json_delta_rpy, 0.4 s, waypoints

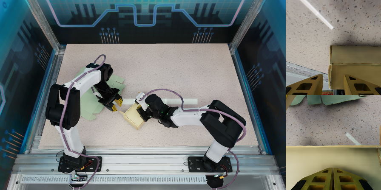R 272 27 53, 49 59 -64, 77 -64 0, 0. L 264 140 81, -30 -41 -86, 80 -60 1, 25. Camera -167 7 946, 50 0 -86, 0 -100 0

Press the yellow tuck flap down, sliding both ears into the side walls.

{"right": {"position": {"x": 0.0, "y": -2.0, "z": -2.0}, "rotation": {"roll": -0.7, "pitch": 0.7, "yaw": 0.0}}, "left": {"position": {"x": -3.2, "y": 3.8, "z": 1.3}, "rotation": {"roll": 1.2, "pitch": 0.5, "yaw": -0.5}, "grip": 0.28}}
